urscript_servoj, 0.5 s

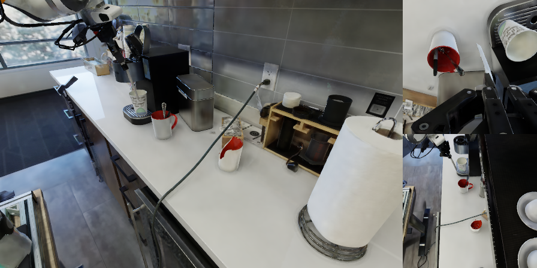R joints 60 -12 -29 -117 -18 124 51, 527 258 322, 33 4 -94, 21 97 12, 10. Camera 249 -579 530, 53 66 -54, 78 -62 0
servoj([1.0511, -0.2133, -0.5031, -2.0468, -0.3086, 2.1722, 0.8934])
rq_move(225)

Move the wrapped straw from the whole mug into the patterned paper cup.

servoj([1.0730, 0.0144, -0.5911, -1.8451, 0.0830, 2.2283, 0.6311])
rq_move(254)
